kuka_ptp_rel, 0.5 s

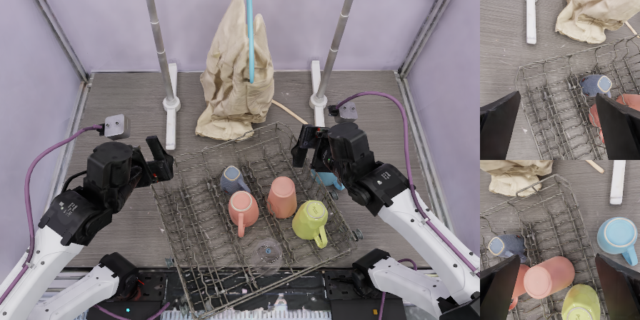R joints 30 55 52 -30 13 27, 275 -169 237, 81 22 -54, 8 -96 -27, 89. L joints -34 42 54 -41 -23 -30, 233 212 274, 88 -12 -46, 0 -96 27, 89. Camera -167 -4 977, 49 1 -87, -1 -100 -2

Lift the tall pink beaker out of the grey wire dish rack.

R: PTP_REL {A1 10.25, A2 20.03, A3 15.42, A4 -20.39, A5 -1.70, A6 -5.96}
